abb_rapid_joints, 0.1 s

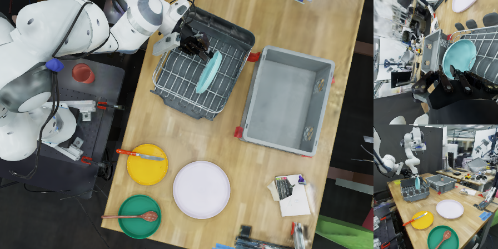R joints 36 21 15 -121 -88 124 24, 520 377 238, 81 -26 -53, -58 -14 -81, 32. Camera 523 59 1207, -1 6 -100, 97 24 0
MoveAbsJ [35.8,20.7,15.3,-121.3,-87.8,124.3,24.4], vmax, fine, tool0;
g_MoveTo 31.9;

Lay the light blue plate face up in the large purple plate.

MoveAbsJ [35.8,21.1,15.2,-120.9,-88.0,124.0,24.6], vmax, fine, tool0;
g_MoveTo 32.1;
